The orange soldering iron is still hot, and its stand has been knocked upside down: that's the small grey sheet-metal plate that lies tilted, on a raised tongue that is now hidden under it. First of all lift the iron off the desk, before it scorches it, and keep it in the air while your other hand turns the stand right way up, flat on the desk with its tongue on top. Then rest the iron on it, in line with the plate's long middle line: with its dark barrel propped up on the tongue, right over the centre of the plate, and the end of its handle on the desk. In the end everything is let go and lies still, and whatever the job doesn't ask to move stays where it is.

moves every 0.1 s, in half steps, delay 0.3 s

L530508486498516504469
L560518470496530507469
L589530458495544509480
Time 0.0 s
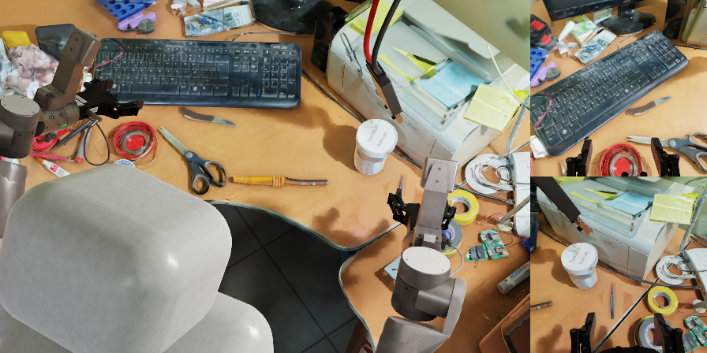C560 R568753384519557580597501477070e535748262 L436755439549558565580500440071e389745322

L604534451494552511500
L611540447495556513500
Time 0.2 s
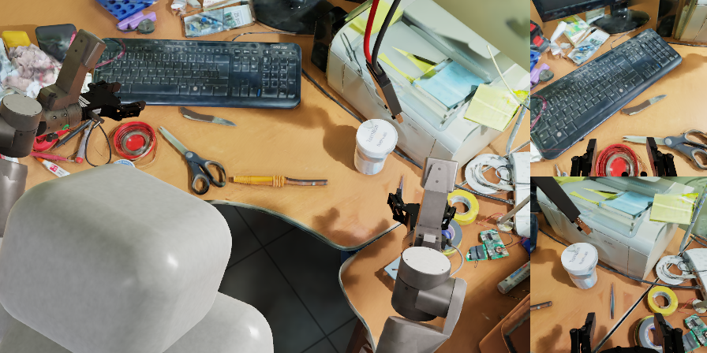C560 R568753384519557580597501477070e535748262 L441757436554560559573501432044e387744323

L613542448495558513500
L613546448494558515500
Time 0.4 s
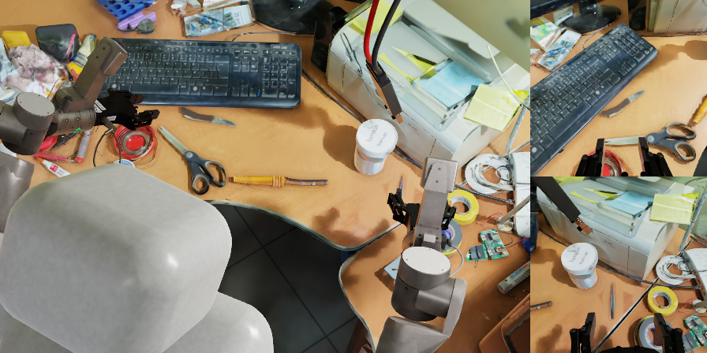C560 R568753384519557580597501477070e535748262 L452760431562563547560502420040e383742328

L612546450495556513500
L603548457496550512500
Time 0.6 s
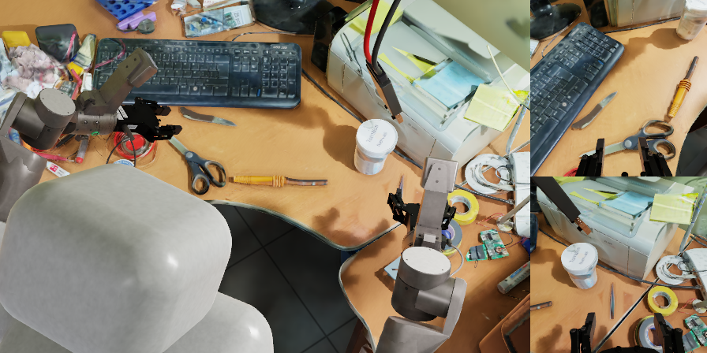C560 R568753384519557580597501477070e535748262 L464764425567567532541502409040e381740335

L592550462496544512500
L570546473496530507500
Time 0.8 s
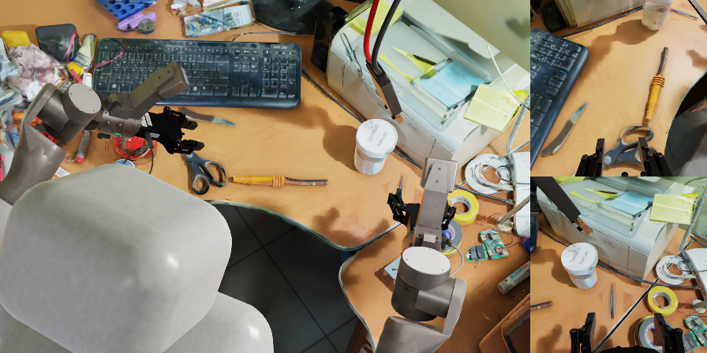C560 R568753384519557580597501477070e535748262 L475769420569570517522502402040e383738343

L551544484498518504500
L524528492499508502500e508492520
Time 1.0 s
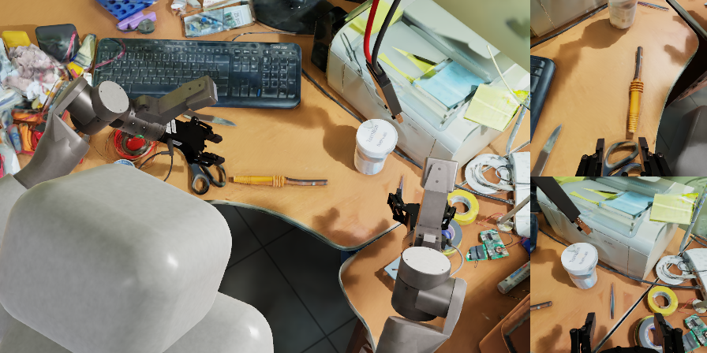C560 R568753384519557580597501477070e535748262 L484774416568573505506501400040e387737349

L509510496e495490513
L496502503
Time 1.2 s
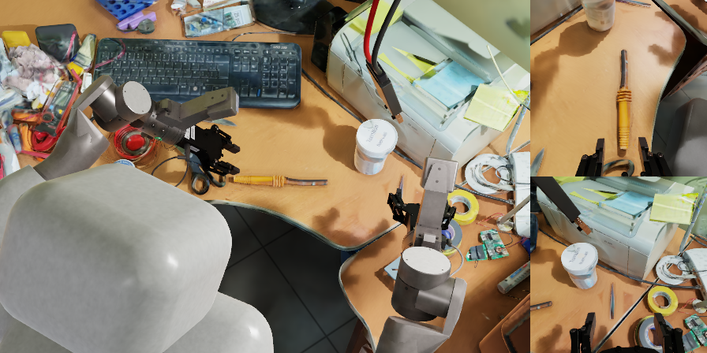C560 R568753384519557580597501477070e535748262 L490778414567574500499501400040e390736353

hold
hold
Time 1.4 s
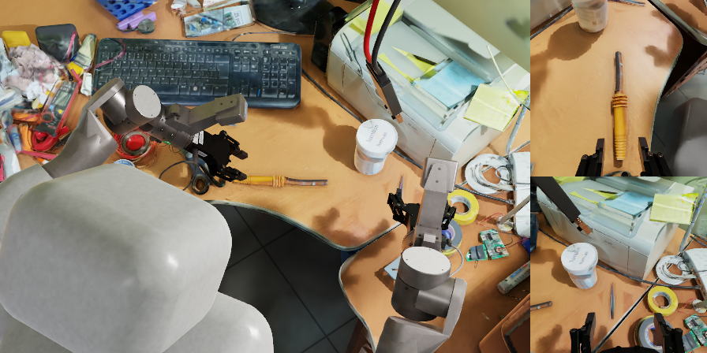C560 R568753384519557580597501477070e535748262 L491779413567574499498500400040e391736354

hold
hold
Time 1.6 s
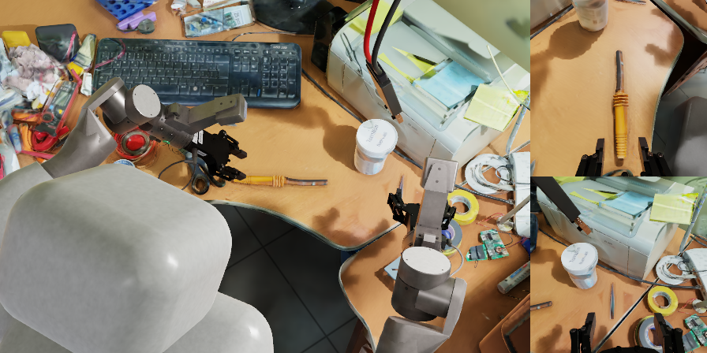C560 R568753384519557580597501477070e535748262 L491780414567574499498501400040e390736354

L512514499
L524526497500502500500
L534538495
L538542497
L534540495500502500500
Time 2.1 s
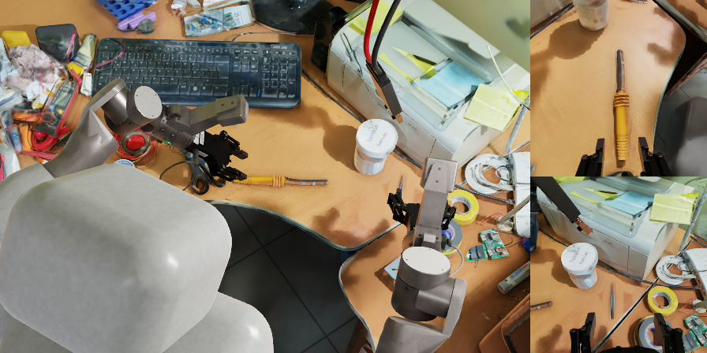C560 R568753384519557580597501477070e535748262 L493782413567574499498501400040e392736354

L529534497e522502509
L521524499e516500508
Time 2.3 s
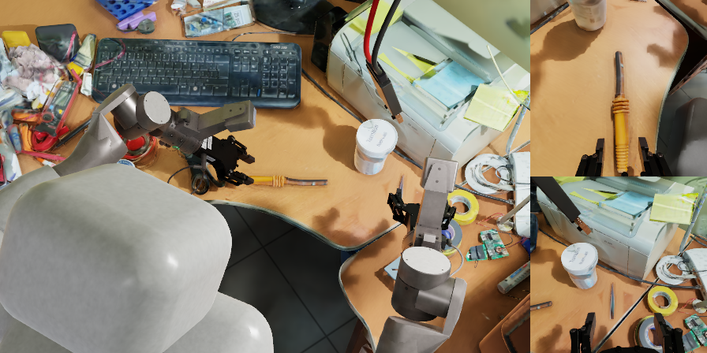C560 R568753384519557580597501477070e535748262 L496786413567574499497501400040e395737354

L514518498
L507508499500500500468
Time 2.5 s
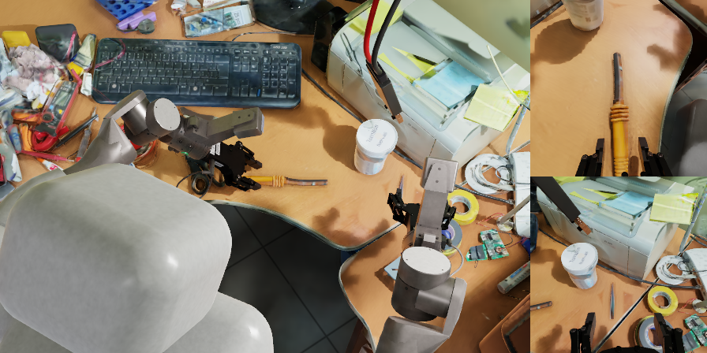C560 R568753384519557580597501477070e535748262 L499790413567574498497501400040e397738355

L502504501500500500468
L502500501500500500479
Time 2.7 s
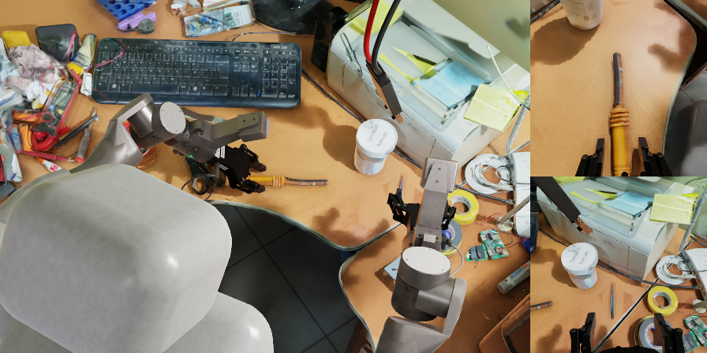C560 R568753384519557580597501477070e535748262 L501792413567574498496501400040e398738355

L502500501500500500490
L500500500500500500490
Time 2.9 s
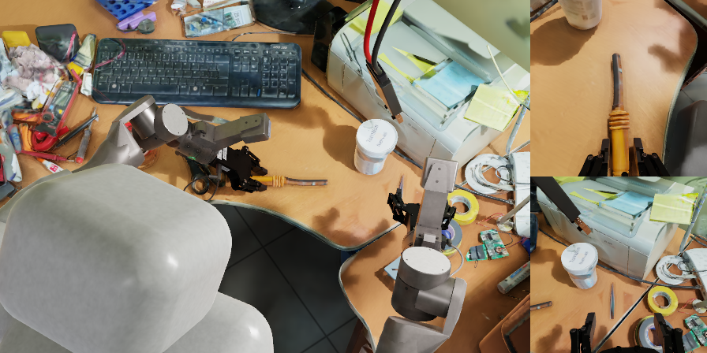C560 R568753384519557580597501477070e535748262 L501792413567574498496501400019e399738355

L500500500500500500490
R496508487501508498492
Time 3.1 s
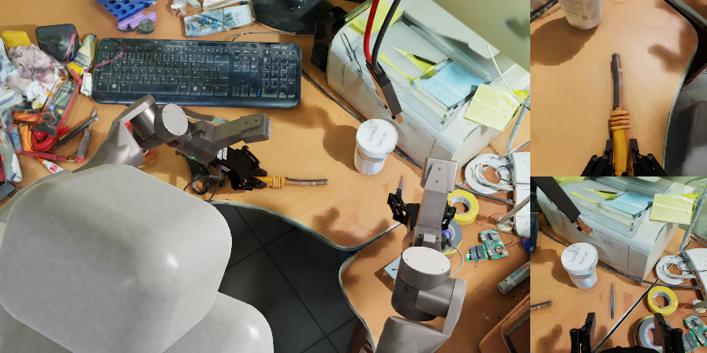C560 R568753384519557580597501477070e535748262 L501792413567574498496501400019e399738355

R493514474504518497492
R481528459504526500494
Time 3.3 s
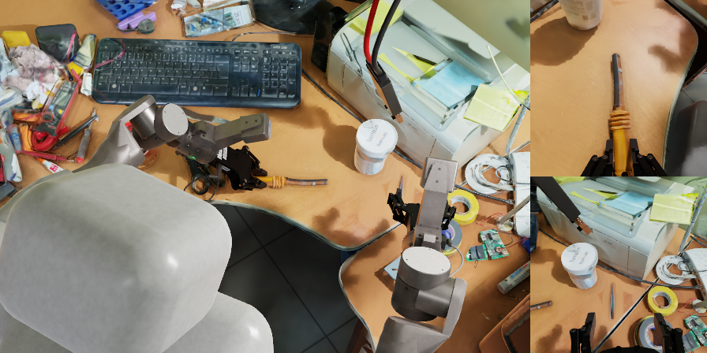C560 R568753384519557580597501477070e534748262 L501792413567574498496501400019e399738355

R477536448504530500500e412488443
R471550435504536500500e405474431 L496478503
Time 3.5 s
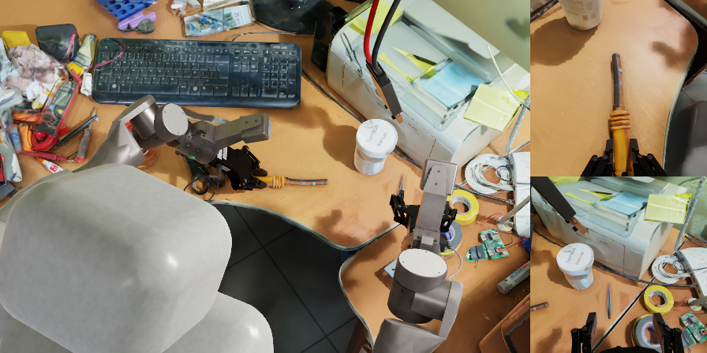C560 R569754382525555579595499470064e529748260 L501792413567574498496501400019e399738355

R468558427505542498500 L490454506
R463568429504540500500 L478430529500502500490
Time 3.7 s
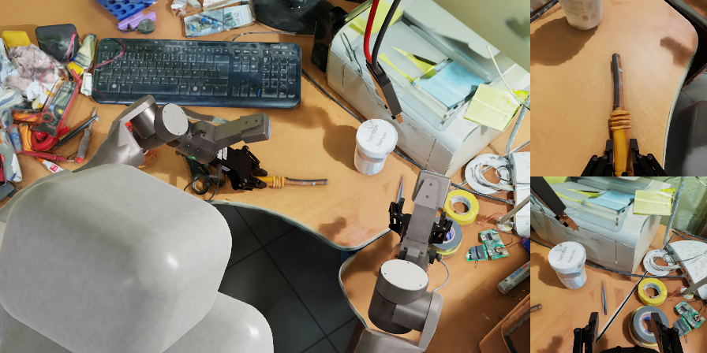C560 R568756377535553577591499459062e520747255 L501792413567574498496501400019e399738355

R463576431504536502500e443462448 L467420551501504498490
R469572446502526501500e484476460 L454436580503506499490
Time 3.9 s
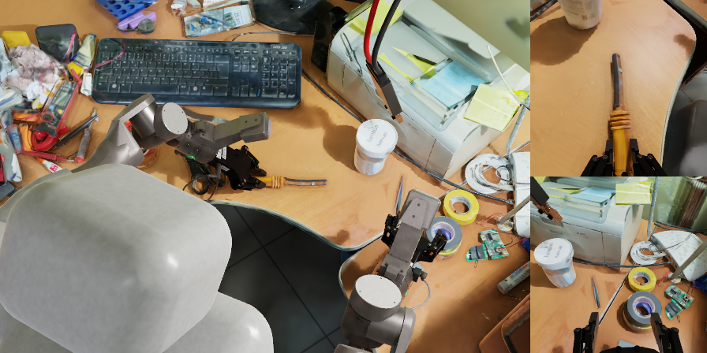C560 R566760370549549572584498445062e510744249 L500789412567574497496500400019e398737356

R474566464500516500500 L447458594503506499490
R482552479500510500500 L452480588502502501490
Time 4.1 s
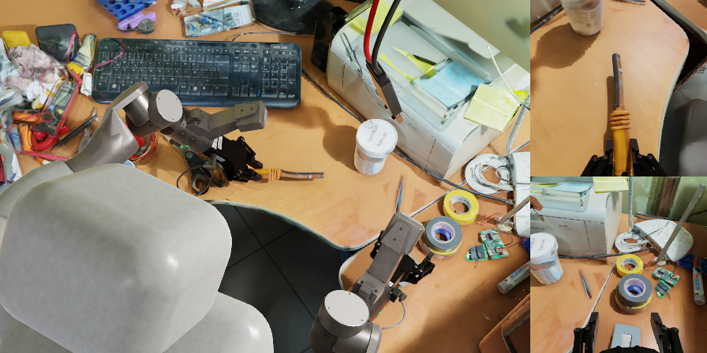C560 R564766364559547566575500433062e503741244 L497782416567574496494499400019e397734360

R487542486e528504490 L463490571502502501490e499454545
R492522494e534506491 L481496537e496468529
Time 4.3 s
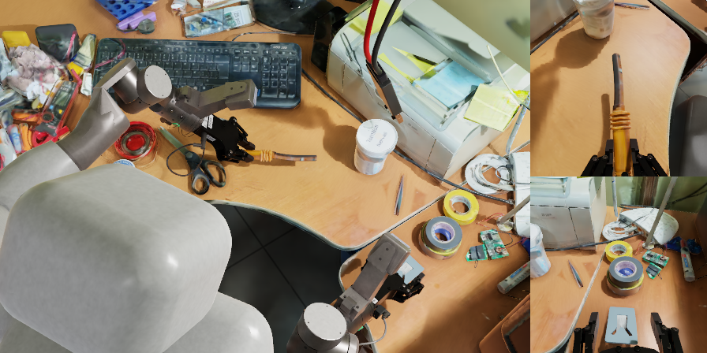C560 R561773360563546563570500429062e501739241 L492778425567574494491500400019e396730364

R497506501 L488500519
hold
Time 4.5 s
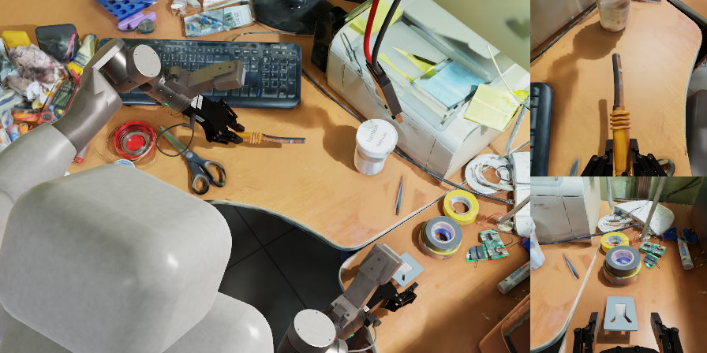C560 R560777358564547561568501427062e503738240 L489776431567574493490500401019e396727368

hold
hold
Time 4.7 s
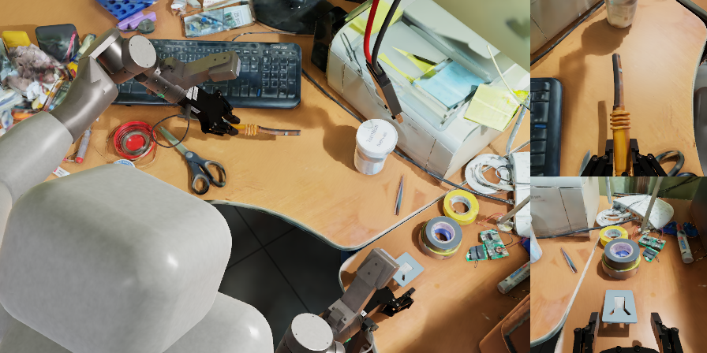C560 R560778358564547561569500428062e505739239 L487776434566575494490500400019e396725370

R504512509500502500500
R508526515500504500500
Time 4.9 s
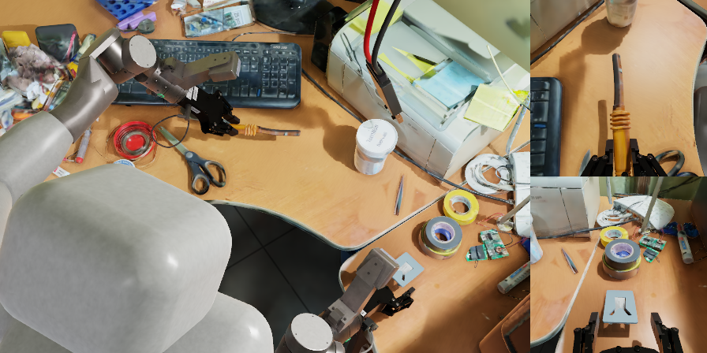C560 R560778358564547561569500428062e505739240 L487776434566575494490500400019e396725370

R513530518e536520521
R516528517500504500500e551520520
R514516516
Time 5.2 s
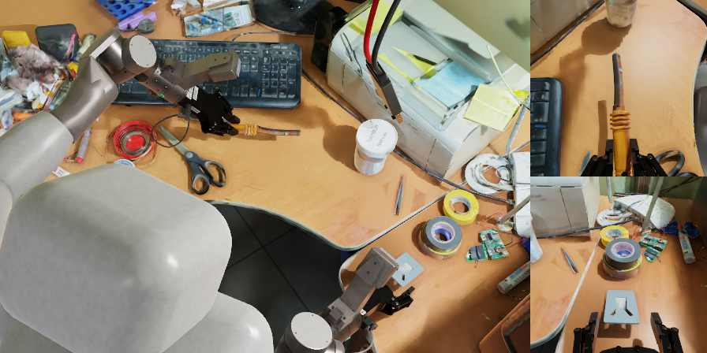C560 R560780360565547560568500427062e506740241 L487776434566575494490500401019e396725370

R509512514
R505506507500500500477e525506504
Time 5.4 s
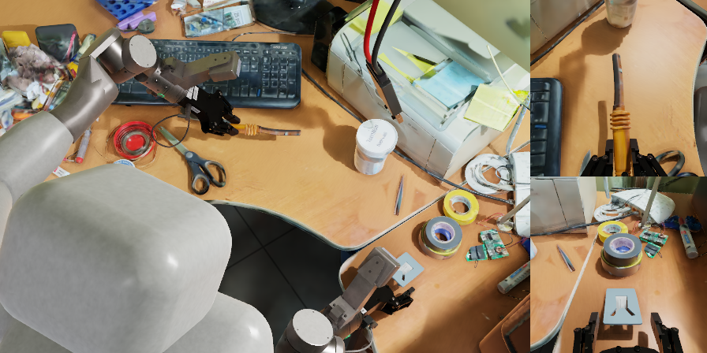C560 R562784361566547559567500426062e509742243 L487776434566575494490501401019e396725370

R504502502500500500477e524504501
R501496503501498498484
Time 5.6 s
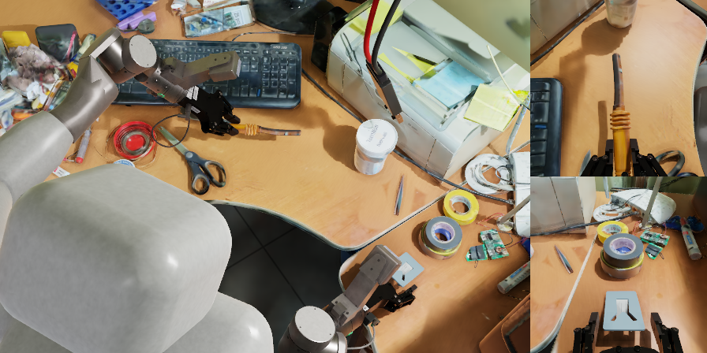C560 R562785362566547559567500426062e512743244 L487776434566575494490501401019e396725370

R499498502500500500492
R499500502500500500492
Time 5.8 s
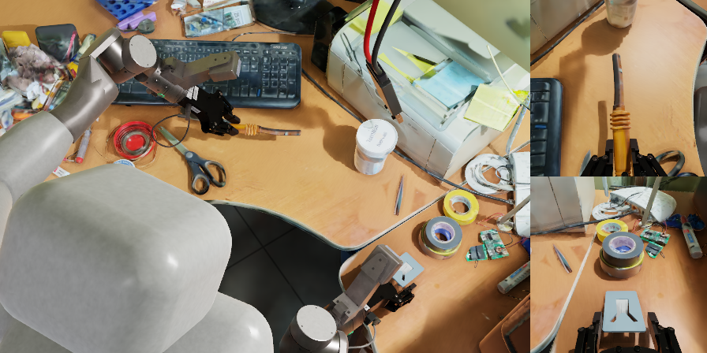C560 R563785362566547559567500426047e514743244 L487776434566575494490501401019e396725370

R499500502500500500492
R499494502496488498490
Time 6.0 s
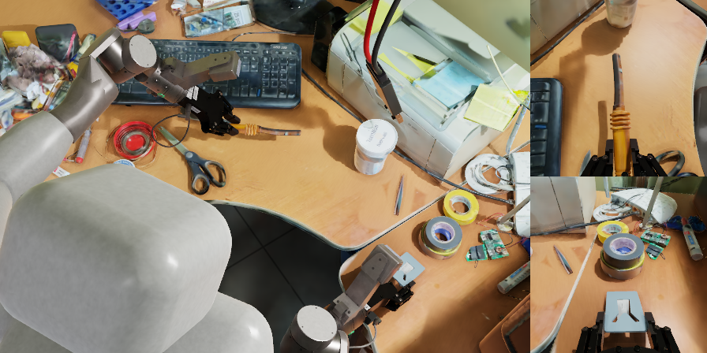C560 R563785362566547559567500426047e514743244 L487776434566575494490501401019e396725370

R498486504493476496490
R496476500488464494490
R491472495483456493490
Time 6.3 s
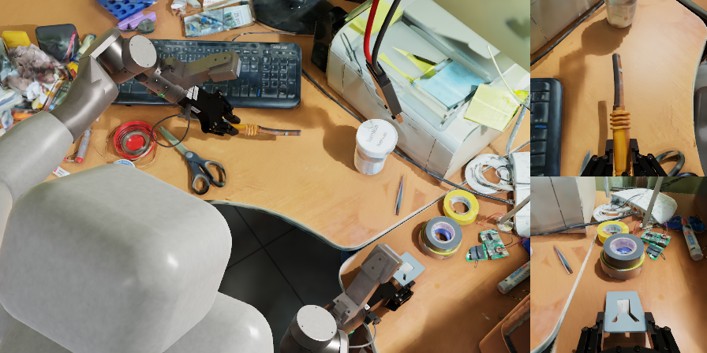C560 R562785363564547561569499428047e516743243 L487776434566575494490501401019e396725370

R487470500480450490490
R484470505478448486490
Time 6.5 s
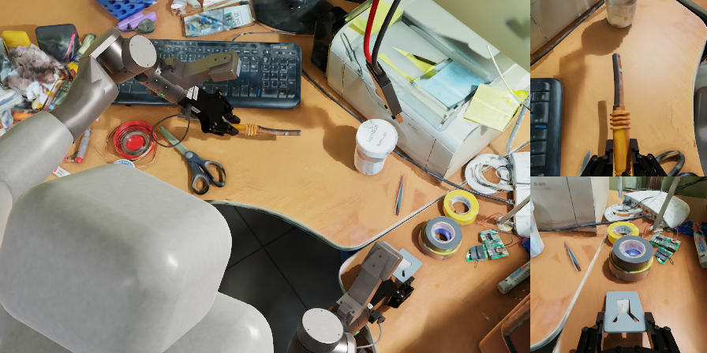C560 R561783364556549567578495438047e522742240 L487776434566575494490501401019e396725370

R490474515476448481490
R500476527476448476490
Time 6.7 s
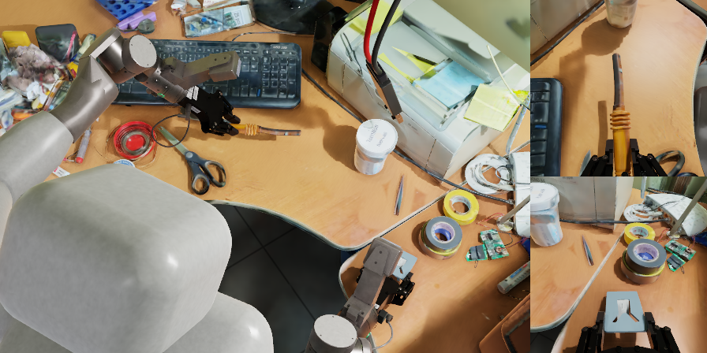C560 R559780364545553572588489454047e531739237 L487776434566575494490501401019e396725370

R504478536474448475490
R502476539474448475490
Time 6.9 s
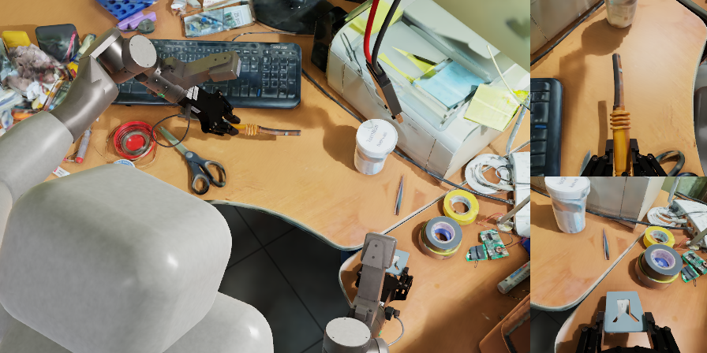C560 R557779364533558575594481473047e541736236 L487776434566575494490501401019e396725370

R498472544474448475490
R495476545473450477490
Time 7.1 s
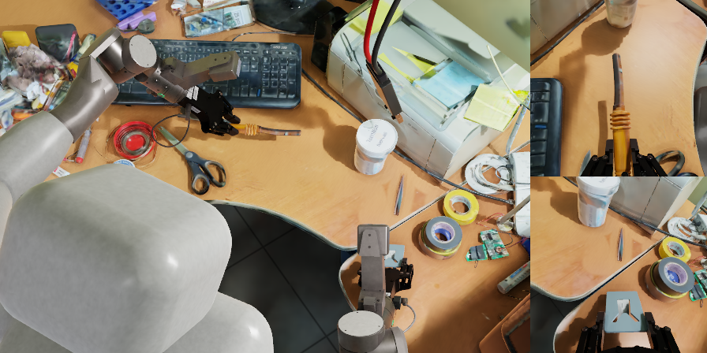C560 R557778367524563574596472494047e553734240 L487776434566575494490501401019e396725370

R494476551473450479490
R494478555473450479490
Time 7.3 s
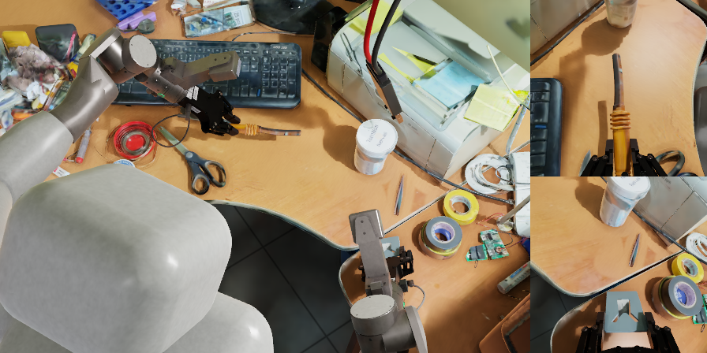C560 R555776371514569571593466515047e565730247 L487776434566575494490501401019e396725370

R496478563470452480490
R495482565464456482490
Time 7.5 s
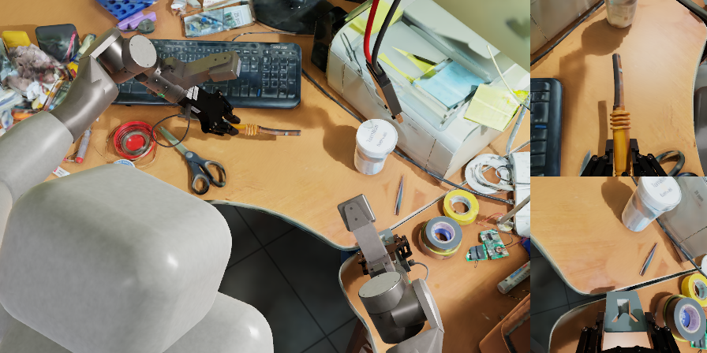C560 R552776374505577564586464536047e575725257 L487776434566575494490501401019e396725370

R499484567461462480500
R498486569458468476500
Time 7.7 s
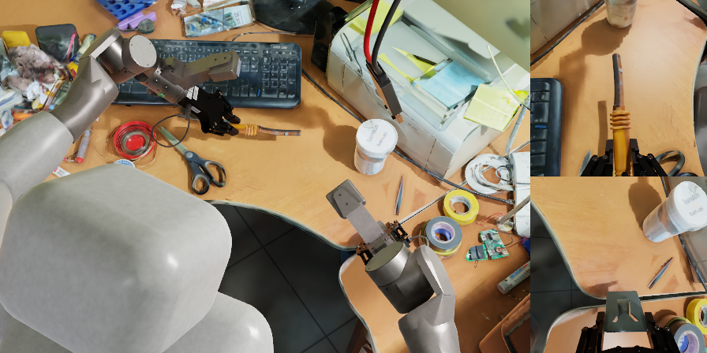C560 R550776379499584554575465556041e581719270 L487776434566575494490501401019e396725370

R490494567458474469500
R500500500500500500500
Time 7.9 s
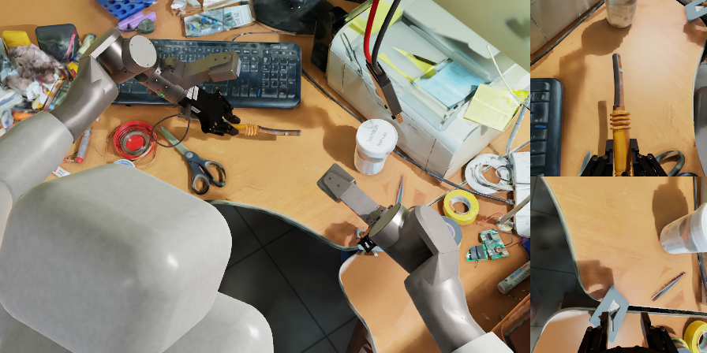C560 R549776384497592540564471572037e584713285 L487776434566575494490501401019e396725370

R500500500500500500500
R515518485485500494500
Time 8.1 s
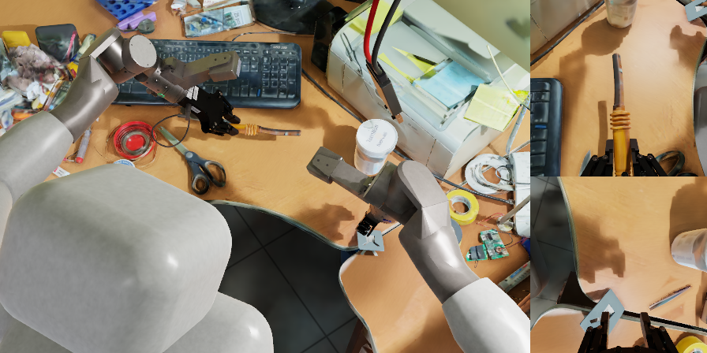C560 R548776389503597524554479581037e584709297 L487776434566575494490501401019e396725370

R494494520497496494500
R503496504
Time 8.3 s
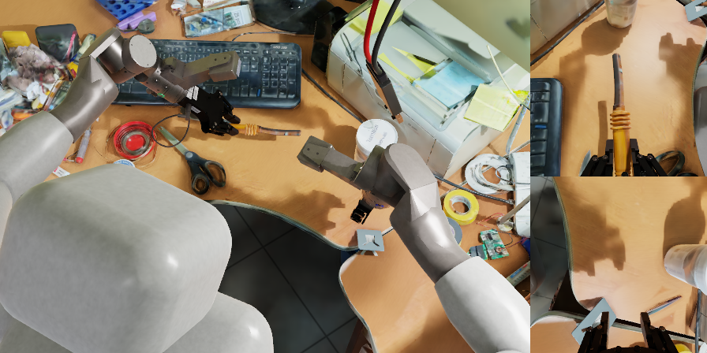C560 R549777386501597525556479580037e583707301 L487776434566575494490501401019e396725370

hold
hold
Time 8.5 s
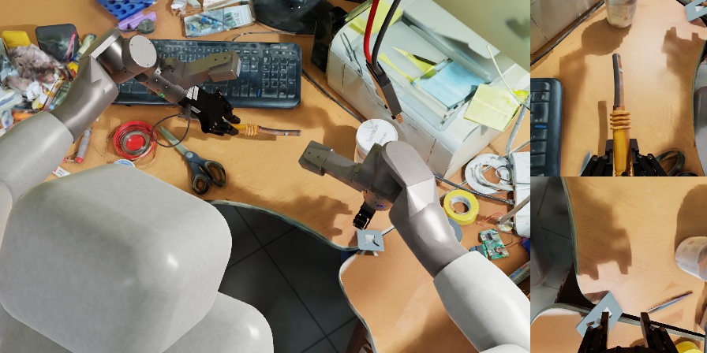C560 R548776389503597524554478581037e583706302 L487776434566575494490501401019e396725370

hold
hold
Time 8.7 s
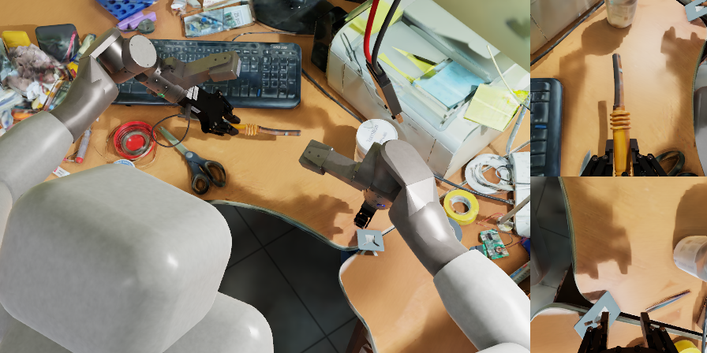C560 R548777389503597524554478581037e583706302 L487776434566575494490501401019e396725370

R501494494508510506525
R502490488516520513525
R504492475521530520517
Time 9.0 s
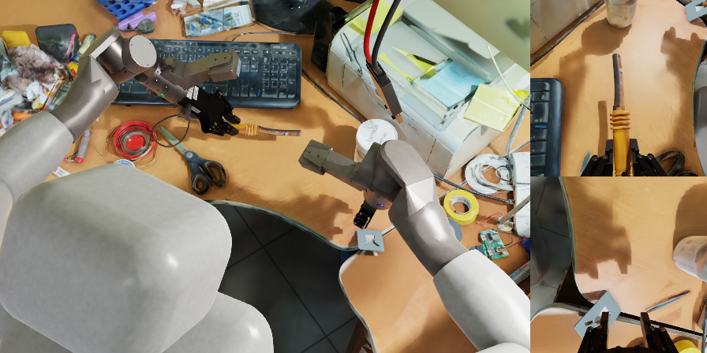C560 R548776389503597524554478581037e583707302 L487776434566575494490501401019e396725370

R501494467526534525500
R501498460528540528500
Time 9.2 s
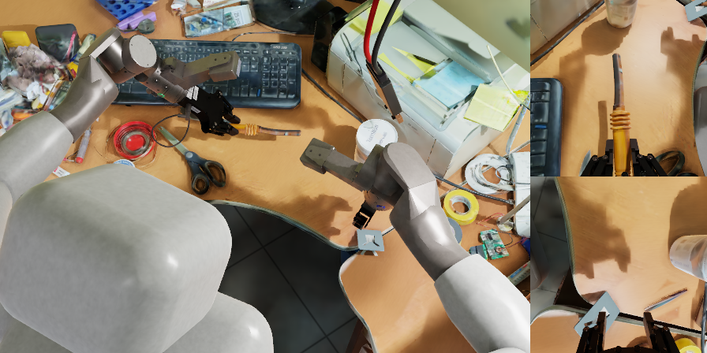C560 R549775389501595530560475576058e583709297 L487776434566575494490501401019e396725370

R501502455529544531500
R501508451529544531500
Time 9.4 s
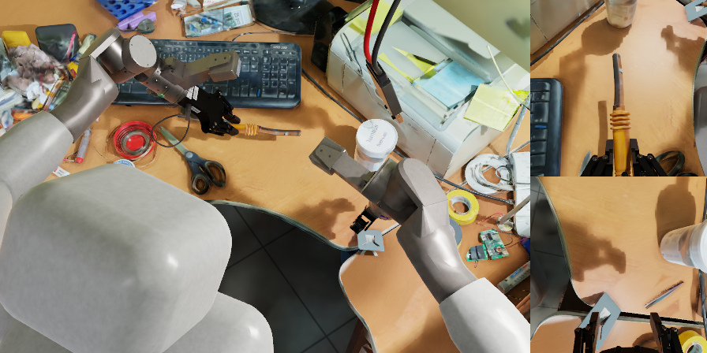C560 R549773387498592540571473565061e583715288 L487776434566575494490501401019e396725370

R501512451529544531500
R499516450529544531500
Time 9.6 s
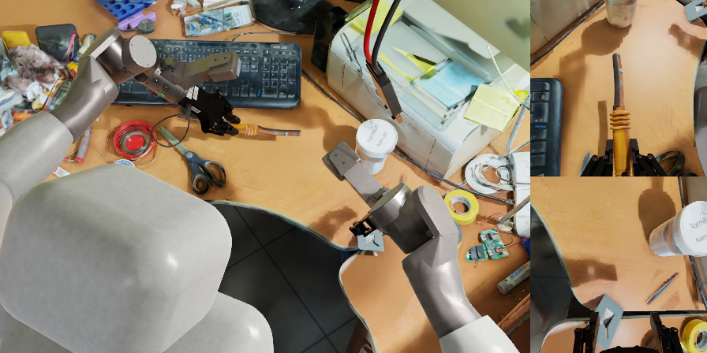C560 R550771384496586551583474550061e579722276 L487776434566575494490501401019e396725370

R501516451531546532500
R501520455527542530500
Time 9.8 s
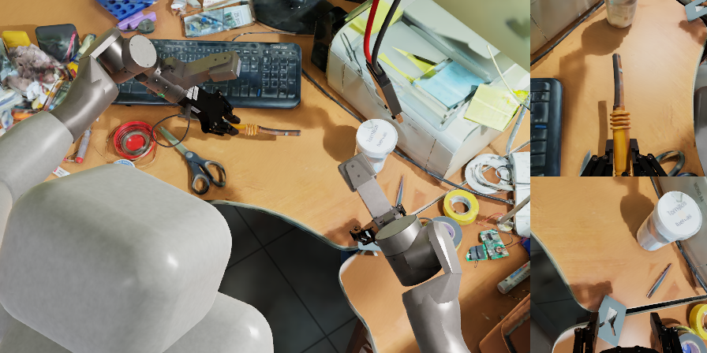C560 R550771381496578562592478534061e571730263 L487776434566575494490501401019e396725370

R501524458522536527500
R502524470517528520500
